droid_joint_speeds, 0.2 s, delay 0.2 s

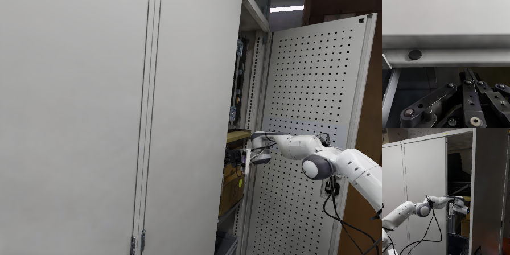R joints -3 55 -13 -55 99 82 -20, 794 135 375, 10 99 1, 1 -1 100, 0. Camera -128 998 658, 80 -60 -11, -59 -80 9

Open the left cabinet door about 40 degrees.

[0.00, 0.01, 0.00, 0.01, 0.00, 0.00, 0.01, 1.00]
